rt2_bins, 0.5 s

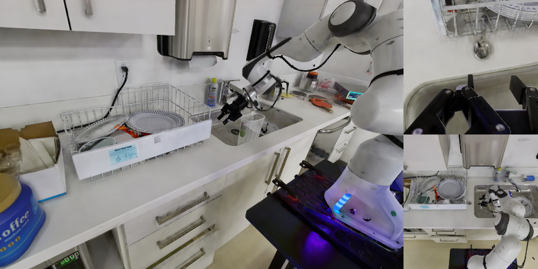R 632 7 217, 16 73 -67, 98 -22 0, 55. Camera -38 701 669, 66 -56 -50, -60 -79 9

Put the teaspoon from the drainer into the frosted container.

0 131 162 115 139 125 121 97
